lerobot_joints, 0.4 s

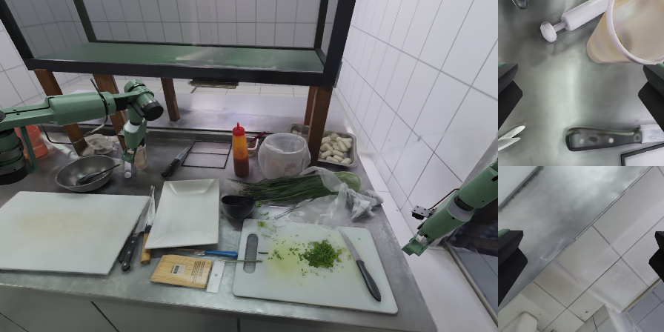R joints 125 -61 -73 -117 45 141 -16, 489 -447 81, 23 1 -97, 63 -76 14, 75. L joints 0 66 4 -49 -70 80 -125, 861 430 125, 34 37 -86, 94 -21 28, 74. Torso joints 643. Base. Head 0 37. Camera 101 -1 631, 80 0 -60, -1 -100 -1
{"right_j1.pos": 125.0, "right_j2.pos": -61.0, "right_j3.pos": -72.5, "right_j4.pos": -117.5, "right_j5.pos": 44.8, "right_j6.pos": 141.1, "right_j7.pos": -15.6, "right_grip.pos": 100, "left_j1.pos": -0.3, "left_j2.pos": 66.2, "left_j3.pos": 4.1, "left_j4.pos": -49.0, "left_j5.pos": -70.3, "left_j6.pos": 79.5, "left_j7.pos": -125.2, "left_grip.pos": 98, "t1.pos": 643.0, "forward.pos": 0.0, "left.pos": 0.0, "turn_left.pos": 0.0, "pan.pos": 0.0, "tilt.pos": 37.4}

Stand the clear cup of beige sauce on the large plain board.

{"right_j1.pos": 125.0, "right_j2.pos": -61.0, "right_j3.pos": -72.5, "right_j4.pos": -117.5, "right_j5.pos": 44.8, "right_j6.pos": 141.1, "right_j7.pos": -15.6, "right_grip.pos": 100, "left_j1.pos": -1.4, "left_j2.pos": 70.2, "left_j3.pos": 25.0, "left_j4.pos": -57.5, "left_j5.pos": -60.7, "left_j6.pos": 77.0, "left_j7.pos": -136.1, "left_grip.pos": 100, "t1.pos": 643.1, "forward.pos": 0.0, "left.pos": 0.0, "turn_left.pos": 0.0, "pan.pos": 0.0, "tilt.pos": 37.4}
